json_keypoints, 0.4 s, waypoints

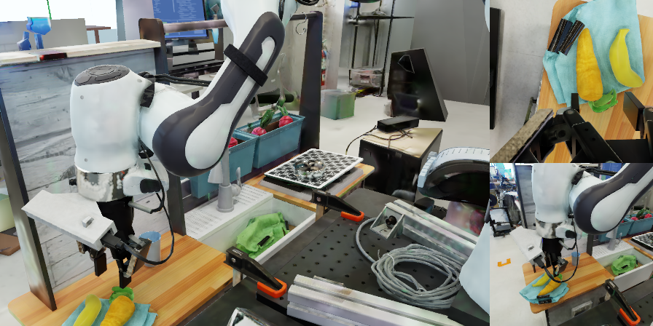R 526 252 121, 11 2 -99, 96 26 12, 46. Camera -7 520 554, 61 -69 -38, -75 -66 0
{"arm": {"points": [512.4, 249.0, 240.6, 494.4, 243.4, 117.6, 557.7, 260.4, 125.3]}}

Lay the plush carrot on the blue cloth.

{"arm": {"points": [512.3, 247.9, 242.3, 493.8, 241.9, 119.3, 557.1, 259.5, 126.7]}}
